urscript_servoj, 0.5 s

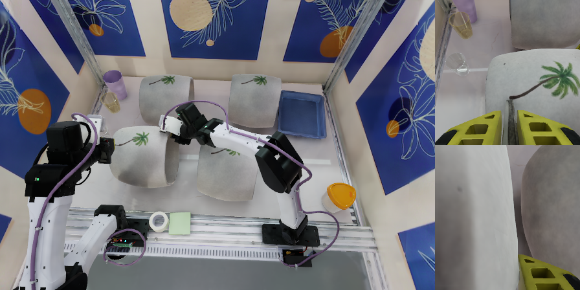R joints 51 115 87 -13 -5 -35, 343 137 152, 41 64 -65, 90 -18 39, 11. L joints 1 39 64 -65 1 3, 195 303 300, 77 -1 -64, -3 -100 -1, 10. Camera -180 -42 930, 51 1 -86, 3 -100 1
servoj([0.8931, 2.0064, 1.5254, -0.2345, -0.0839, -0.6074]) # right
rq_move(226) # right
servoj([0.0182, 0.6735, 1.1118, -1.1336, 0.0228, 0.0549]) # left
rq_move(226) # left

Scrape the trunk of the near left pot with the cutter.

servoj([0.8959, 2.0082, 1.5200, -0.2381, -0.0785, -0.6142]) # right
rq_move(255) # right
servoj([-0.0920, 0.7334, 1.1494, -1.1250, 0.0541, 0.0515]) # left
rq_move(255) # left
